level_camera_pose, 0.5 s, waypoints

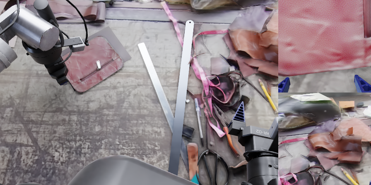R 314 662 202, 21 29 93, 98 0 -22, 103. L -265 846 384, 4 100 2, 49 0 -87, 75. Camera 861, 0 94 35, 100 0 0
R579665301521529593598500478103 L434711346504600502549500413075

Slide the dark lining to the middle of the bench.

L436706353511599508553501415034
